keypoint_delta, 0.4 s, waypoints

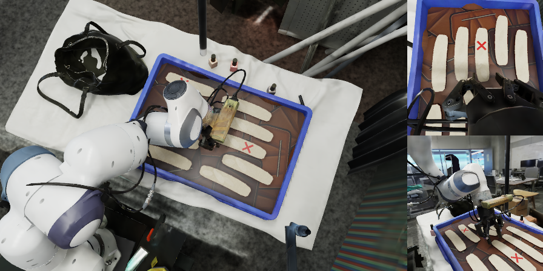R 56 1182 264, 39 90 -18, -38 -2 -93, 62. Camera 1272, 0 97 22, 100 0 0

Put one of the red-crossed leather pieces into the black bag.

R500514500503499510500503501
